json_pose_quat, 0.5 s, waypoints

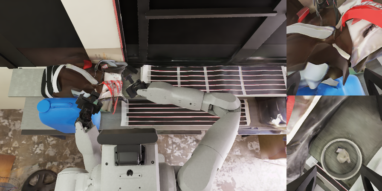R 532 16 363, 35 29 -89, 61 -79 -1, 65. L 443 251 461, 78 1 -62, -33 -84 -43, 89. Camera 62 -40 1580, 33 -1 -94, -2 -100 0
{"right": {"position": [0.532, 0.016, 0.363], "rotation": [0.080, -0.920, -0.315, -0.219], "gripper": 0.065}, "left": {"position": [0.443, 0.251, 0.461], "rotation": [0.126, -0.865, 0.252, -0.415], "gripper": 0.089}}

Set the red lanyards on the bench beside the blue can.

{"right": {"position": [0.515, 0.044, 0.466], "rotation": [0.113, -0.871, -0.420, -0.228], "gripper": 0.066}}
